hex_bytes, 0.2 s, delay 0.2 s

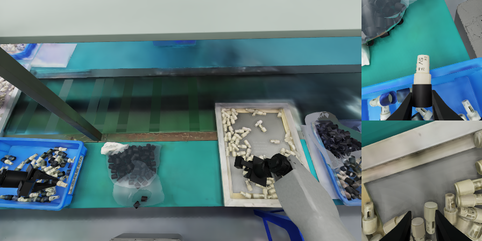R 276 748 112, -24 97 4, 33 4 94, 27. L -524 682 72, 61 79 1, -27 22 -94, 22. Camera 806, -2 89 45, 100 2 0

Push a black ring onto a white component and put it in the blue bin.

7D88108417F37F27EAAFC5D98B86677DD7F573BD16
